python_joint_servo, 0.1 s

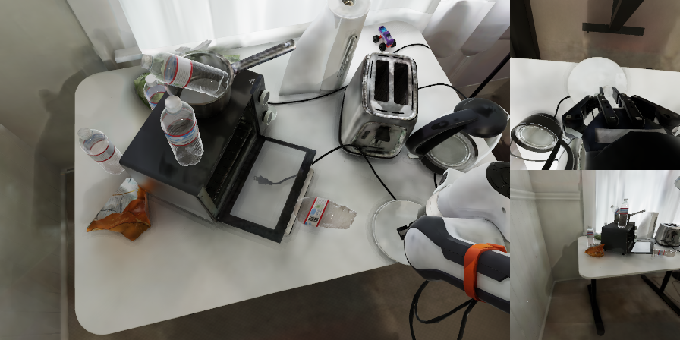R joints -2 1 -18 -151 -3 153 -20, 404 -143 73, 1 -1 -100, -5 100 -1, 27. Camera 322 268 856, 40 -10 -91, -26 -97 0
arm.servo_j([-0.031, 0.011, -0.311, -2.643, -0.046, 2.677, -0.346])
arm.gripper.move(0.027)

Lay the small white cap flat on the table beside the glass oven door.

arm.servo_j([0.012, -0.156, -0.265, -2.681, -0.109, 2.541, -0.214])
arm.gripper.move(0.000)
